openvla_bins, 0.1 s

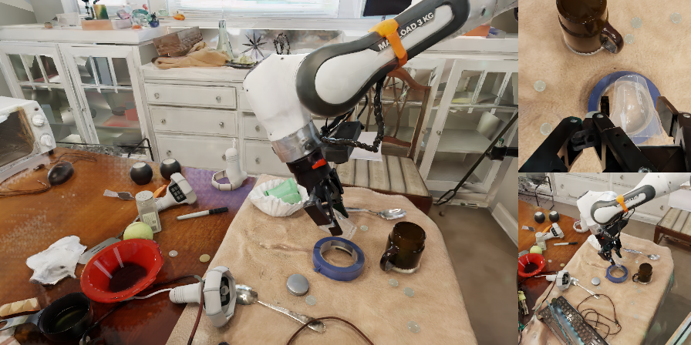R 162 102 611, 49 84 26, -43 48 -76, 47. Camera 511, 0 -86 -52

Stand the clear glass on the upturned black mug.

130 124 126 135 137 138 21
